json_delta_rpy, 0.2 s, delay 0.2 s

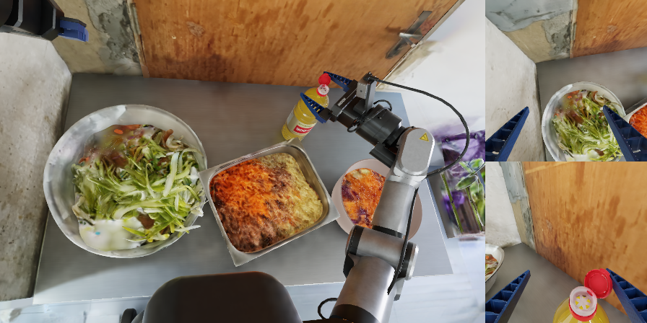R 602 -328 280, 72 68 -16, 69 -73 1, 101. L 536 228 479, 55 -7 -83, -14 -99 -1, 101. Camera 151 -2 886, 35 -17 -92, -6 -99 16

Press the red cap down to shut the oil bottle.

{"right": {"position": {"x": -7.5, "y": 2.3, "z": 6.2}, "rotation": {"roll": -1.3, "pitch": 1.1, "yaw": -0.1}}}
